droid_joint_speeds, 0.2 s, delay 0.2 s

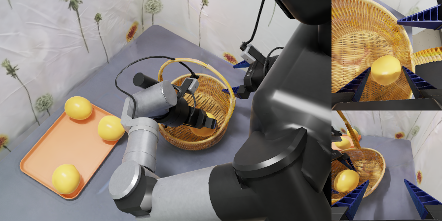R joints 49 -20 13 -141 -7 30 -89, 238 -229 103, 80 10 -59, 13 -99 1, 103. L joints -51 28 -60 -83 84 64 120, 242 -69 47, -32 -56 -77, -91 -3 40, 95. Camera 42 450 968, 29 -45 -84, -84 -55 0

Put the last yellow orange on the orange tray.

[0.00, 0.00, 0.00, 0.00, 0.00, 0.00, 0.00, 0.00, 0.08, -0.05, 0.12, 0.00, -0.11, 0.11, 0.03, 0.44]
